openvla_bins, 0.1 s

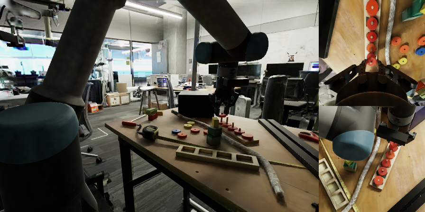R 276 25 719, 0 95 31, -98 6 -19, 33. Camera 250, -2 -98 -21

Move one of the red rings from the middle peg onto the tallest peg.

128 129 128 128 128 128 1
